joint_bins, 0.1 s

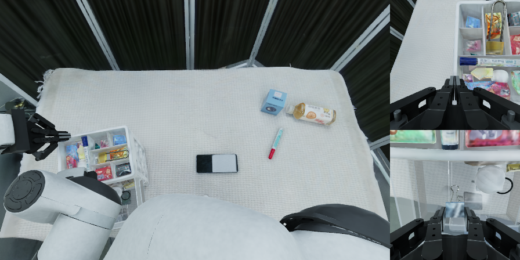R joints 3 21 60 -124 -15 132 15, 245 243 165, -12 3 -99, 20 -98 -5, 28. L joints -43 -36 64 -148 2 141 54, 457 336 263, 32 -43 -85, -95 -21 -25, 1. Camera 243 -39 851, 36 -1 -93, -2 -100 1

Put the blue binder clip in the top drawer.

128 128 128 128 128 128 128 0 128 128 128 128 128 128 128 0
